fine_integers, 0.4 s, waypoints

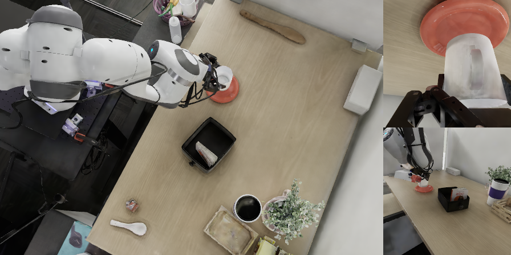R 563 296 85, 61 32 -72, -46 89 0, 73. Camera 683 -221 1292, -12 23 -97, 91 41 -1
56297,29592,8481,-5691,23224,2250,7281

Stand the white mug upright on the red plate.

56892,29080,5754,-5773,23238,2292,3254
